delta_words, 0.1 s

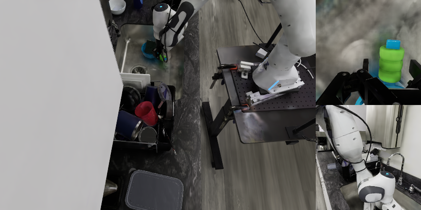R 22 1023 879, 3 100 -1, -67 1 -74, 65. Camera 926, 0 89 46, 100 0 0

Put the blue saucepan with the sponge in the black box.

R left 11 down 18 away 3 cw 1 tipleft 1 open 1
